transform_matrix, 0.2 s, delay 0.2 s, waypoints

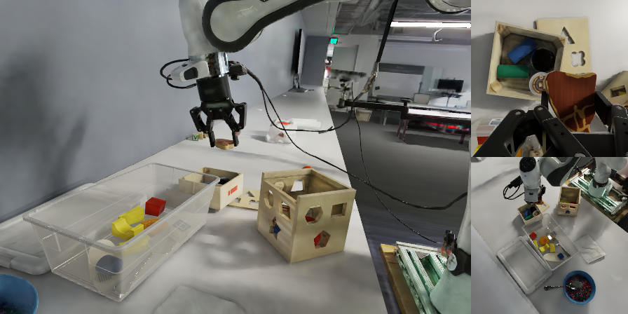R 570 -81 179, -19 -19 -96, -98 3 19, 58. Camera 365 607 357, 23 -93 -29, -96 -26 8
matrix: 0.009 -0.982 -0.191 0.570 -0.982 0.028 -0.189 -0.081 0.191 0.189 -0.963 0.179; gripper: 0.058

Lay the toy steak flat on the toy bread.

matrix: 0.037 -0.987 -0.156 0.515 -0.980 -0.005 -0.200 -0.147 0.197 0.161 -0.967 0.179; gripper: 0.018
